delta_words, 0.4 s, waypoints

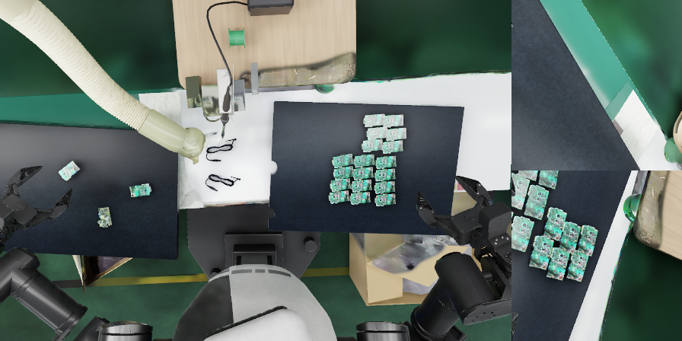R 440 918 -180, -23 82 53, 92 1 38, 92. L -538 1041 -186, 43 72 55, 77 3 -64, 92. Camera 1176, 0 99 -16, 100 0 0

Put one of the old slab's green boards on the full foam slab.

L left 19 down 30 near 16 tipnear 4 cw 6 tipleft 2
